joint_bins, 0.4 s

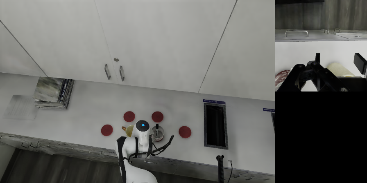R joints 4 -10 4 -137 13 123 6, 444 108 163, -8 17 -98, 11 98 16, 67. Camera 148 -2 1408, 49 8 -87, 4 -100 -7

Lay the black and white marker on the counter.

122 126 125 123 115 158 123 135
